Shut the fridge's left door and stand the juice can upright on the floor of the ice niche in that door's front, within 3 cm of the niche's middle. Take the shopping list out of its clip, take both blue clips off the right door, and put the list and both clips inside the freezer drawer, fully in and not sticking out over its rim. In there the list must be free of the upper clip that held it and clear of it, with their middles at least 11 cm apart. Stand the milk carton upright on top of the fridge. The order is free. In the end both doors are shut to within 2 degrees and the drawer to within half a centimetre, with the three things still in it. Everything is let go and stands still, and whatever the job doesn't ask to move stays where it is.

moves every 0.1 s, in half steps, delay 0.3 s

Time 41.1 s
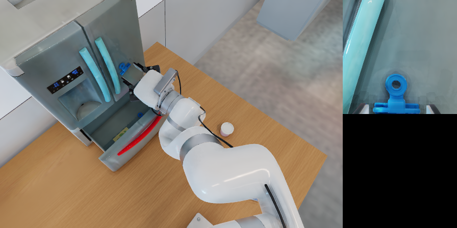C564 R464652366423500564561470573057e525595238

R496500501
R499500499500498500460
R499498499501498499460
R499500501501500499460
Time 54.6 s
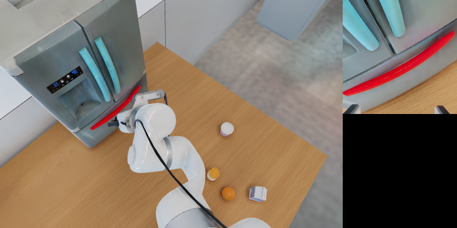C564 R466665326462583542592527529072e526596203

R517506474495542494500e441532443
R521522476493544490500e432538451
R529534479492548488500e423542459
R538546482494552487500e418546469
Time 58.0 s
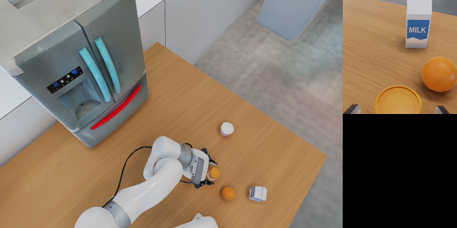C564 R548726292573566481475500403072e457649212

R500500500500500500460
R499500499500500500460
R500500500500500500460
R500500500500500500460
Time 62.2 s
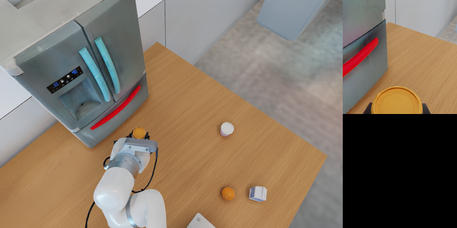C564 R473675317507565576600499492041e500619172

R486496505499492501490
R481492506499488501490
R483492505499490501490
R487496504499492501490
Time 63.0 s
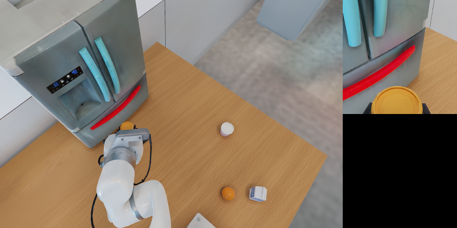C564 R465671319492565576599500510041e506610180

R491496502501494501490
R493496501
hold
hold
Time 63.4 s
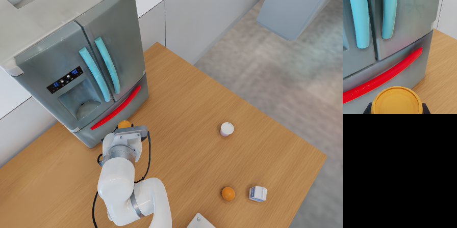C564 R463670320489565575599500515041e508608182

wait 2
R476490506497484500490
R451478515499468499490
R445474520498466504490
R445478520498466504490
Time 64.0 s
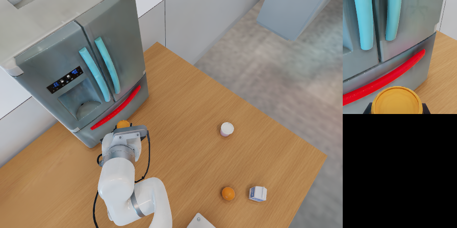C564 R460670320485566574598498521041e510605185

R447478521497466503490
R447478521497466503490
R445476528496470504490
R446480536496472504490
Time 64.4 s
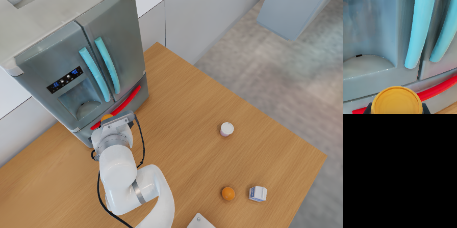C564 R446664323463565566586498551041e520597202

R462484529500482503490
R470496535
R460500542
R456504540
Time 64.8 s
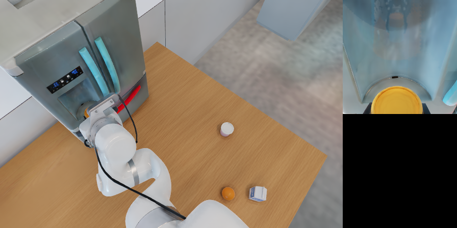C564 R437660328451566558576499565041e524593215

R458506538
R472510523
R485514511
R494510503
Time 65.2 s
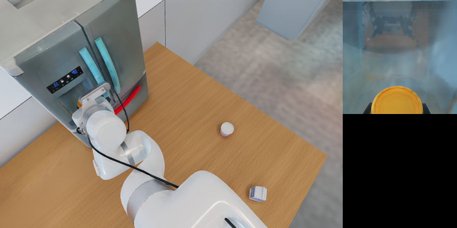C564 R429660337452566558576499565041e521593225

R500504503
R500500500500498500514
R500500500500498500511
R499500499499500501509
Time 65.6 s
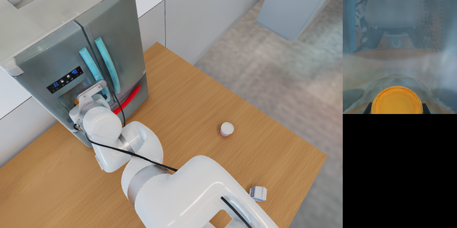C564 R428662338451566557576500565041e520594230

hold
hold
hold
hold
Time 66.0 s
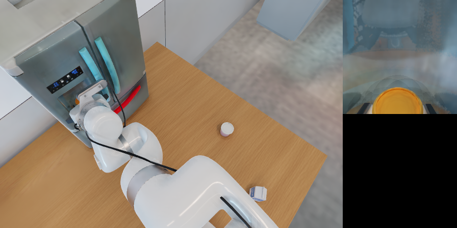C564 R428662338451566557576500565051e520594230

R509490489
R518480478
R532462461501500499522
R546452450501500499522
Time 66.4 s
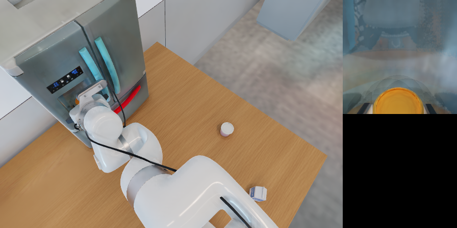C564 R429662338450566556576501565051e521594226

R551442446503500500515
R554444446
R544454460
R532466473
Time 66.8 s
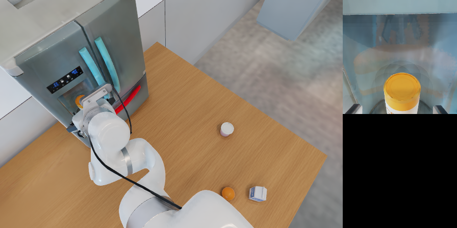C564 R436654327450567556575501566072e524594212

R515486487
R504496496
hold
hold
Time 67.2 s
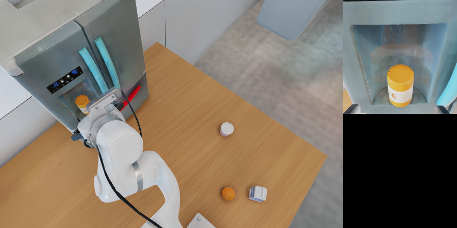C564 R442647321450566557575500566072e528596200

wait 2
R501502501e500500500
R506506503499504501500e499500499
R513512505494508500500e497500500
R519520507493508498500e496500501
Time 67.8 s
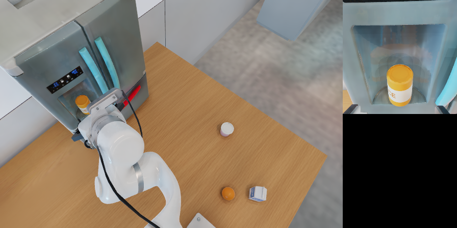C564 R443647321450566557575500566072e528596199

R525524510492512500500e496500501
R531534510489516499500e494500503
R536538510487518498500e493500504
R543544512485520498500e491500505
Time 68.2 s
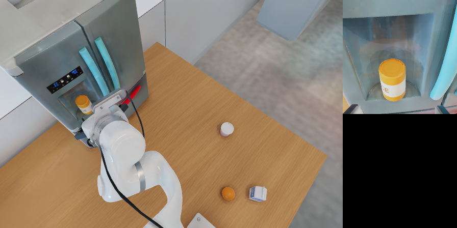C564 R446651322455569557580503560072e527596199

R549548512485522498500e491498505
R556552511483526496500e490498507
R562556509480530496500e488500505
R569558508482532498500e488500505
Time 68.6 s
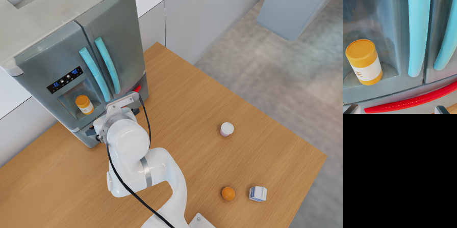C564 R455659325464575555588508546072e525596200

R572558505483534496500e490498507
R579562501482538495500e488498508
R584562500482540495500e487498509
R588562493482542495500e488498511
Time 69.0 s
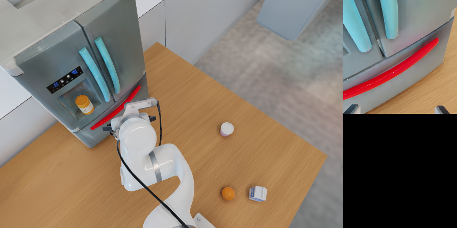C564 R469671326479583552597511521072e523596201

R593562489483542494500e490498509
R596560486485544492500e488498511
R597560479486548494500e488498511
R599556475488548492500e491498511
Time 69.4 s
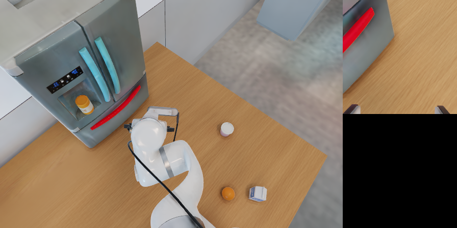C564 R488684326498590544599508488072e521596203

R602554470488548489500e489498512
R601550465491548490500e489498512
R598548460492548488500e491498511
R600544455494550487500e492498512
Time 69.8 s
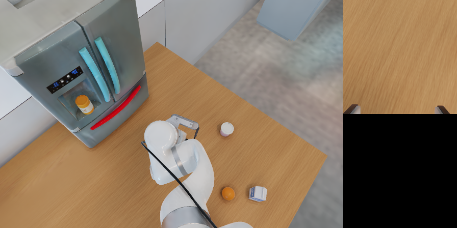C564 R510695321519593533587500451072e518595205

R596538454496546487500e492498512
R593534451498546486500e494500511
R591532445499546484500e492500512
R585528445501542483500e494500511
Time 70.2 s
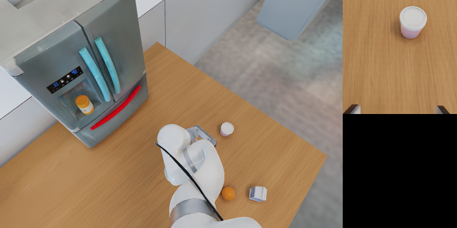C564 R531704312537591519563491423072e517595208

R581524443501540483500e495498513
R575518446502538485500e497498511
R572516446504536483500e497500511
R566514445505534482500e497500511
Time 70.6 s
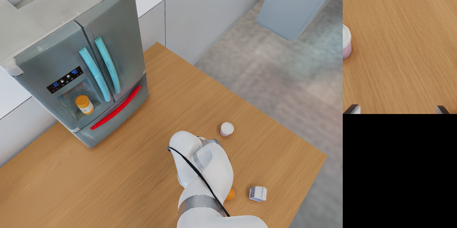C564 R550710301553585505532486406072e515595210

R559510446505530485500e498500510
R555508450505528485500e498500510
R551506452506528483500e499500511
R542504457505522485500e500500508
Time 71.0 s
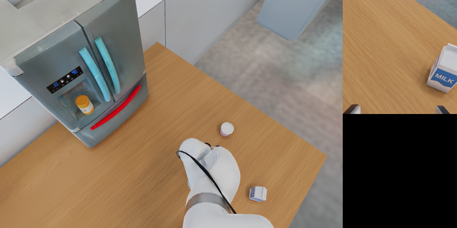C564 R565712290563577494505488401072e514595213

R537504461505520487500e498500507
R533502465506518489500e498500507
R528502469503514489500e500500506
R524500473503512492500e500500506
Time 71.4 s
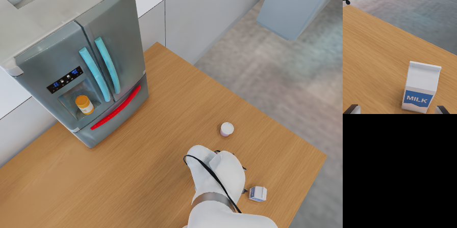C564 R575712281570570486485495401072e514595214

R517502480503508494500e500500503
R513500485502506496500e500500503
R508500490e501500504
R502500496e501500501
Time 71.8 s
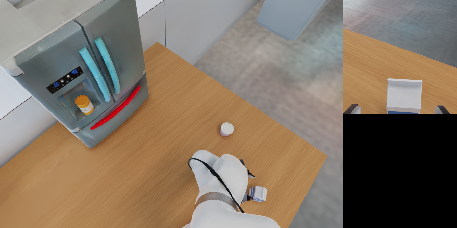C564 R580712276574565482476500403072e514595215

hold
hold
hold
hold
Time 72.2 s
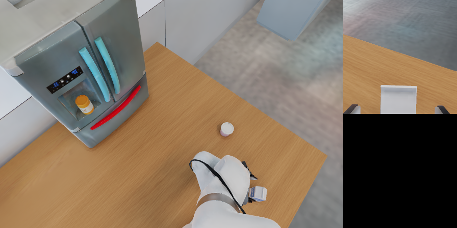C564 R581712274574565481475500403072e515594217

R519524494500504500500
R537546491
R525542488
R520532490
R531530493
R523524490
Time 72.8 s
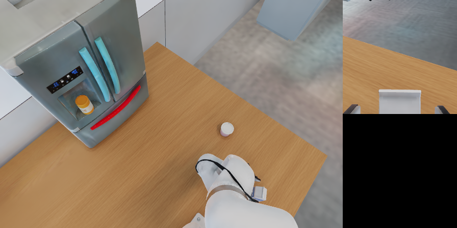C564 R586718273574564480474500404072e521593223

R510514493
R504504499500502500460
R500502500500502500460
R499500501500500500460
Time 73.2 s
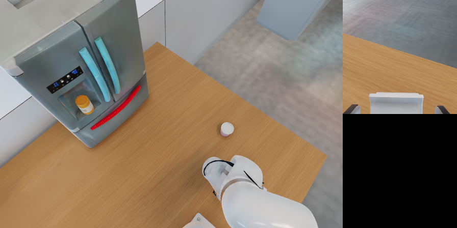C564 R591722272574564480474500404072e527593228

R499500501500500500460
R499500501500500500460
R501500501500500500460
R501500501500500500460
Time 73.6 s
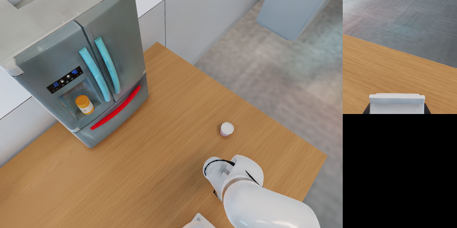C564 R591722271574564479473500404042e528593229

R500488500
R500476500
R501460501
R503452500
R504456502
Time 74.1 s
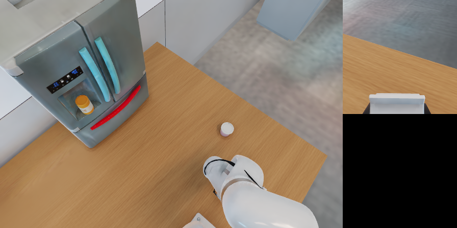C564 R590720272573565479473499404042e525593226

R504464502
R503480500
R503492500
hold
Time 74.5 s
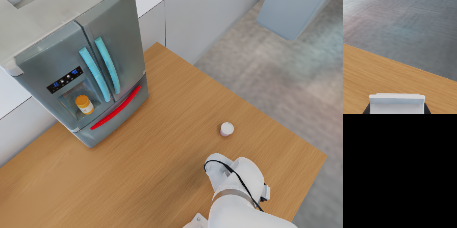C564 R590712272573565479473499404042e517594219

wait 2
R486490505500492500490
R470478511500486500490
R449456522501478499490
R433442531501468499490
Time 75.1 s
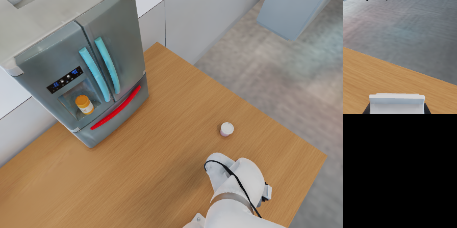C564 R589711272574565481475499403042e513596213

R429430535504464496490
R426430535504464496490
R422430539506464497490
R419430538504464499490
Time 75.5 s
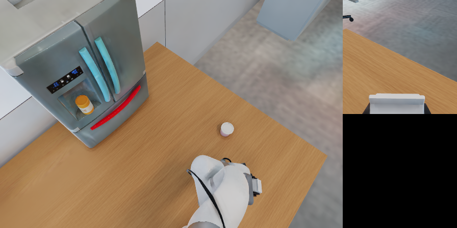C564 R576701277576565496496498400042e507603194

R419428538504464499490
R417428540504464499490
R417430540504464502490
R416430538503462500490
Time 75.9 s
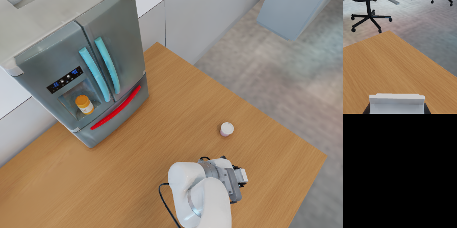C564 R558687285575565517523498403042e513613173

R417430537503464500490
R415430537504464502490
R416430535501464501490
R415430534501464501490
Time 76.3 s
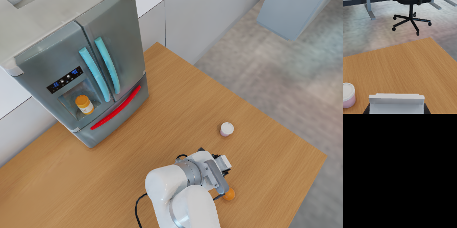C564 R539671293566564539552499415041e524618166

R416430533501464501490
R418430531501464501490
R422432530501464501490
R424432529501464501490
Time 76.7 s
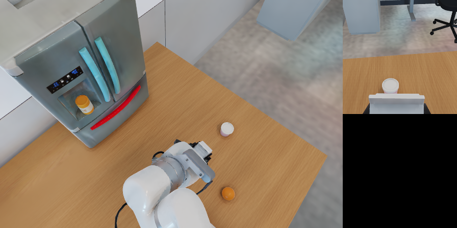C564 R523659299554564554571499430041e531617166

R424432526501464501490
R425432525501464501490
R428432522501464501490
R430432521500464503490
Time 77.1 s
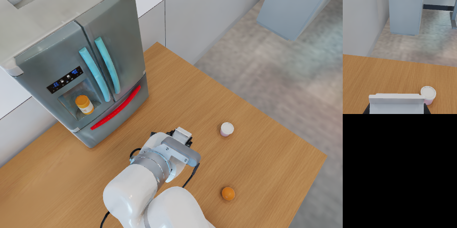C564 R506645305537564567588499452041e536613170

R432432521500464503490
R432430521501464501490
R434432519501466501490
R435432518500464503490
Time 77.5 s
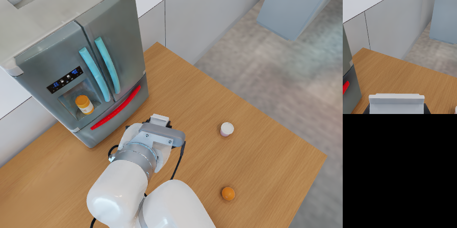C564 R491631309517564575598499479041e541609176

R435432518500464503490
R437430520500466503490
R463460512499482501490
R493486507
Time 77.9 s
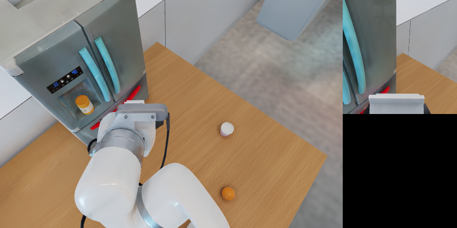C564 R476616313495564576600499507041e545605184

hold
hold
R471472507500484500490
R441444513500468500490
